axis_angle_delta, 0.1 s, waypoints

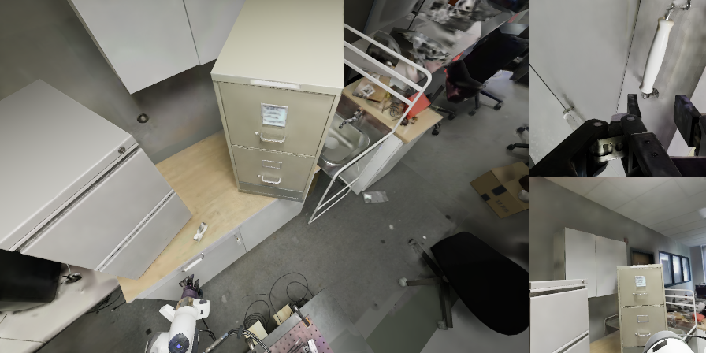R 570 207 -5, 63 -24 -73, 77 19 60, 33. Camera 284 -8 1178, 42 -28 -86, -55 -83 0

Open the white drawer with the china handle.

position: 3.3 1.4 -2.6; rotation: 0.33 -0.53 -0.78 6.1; gripper: 3.2
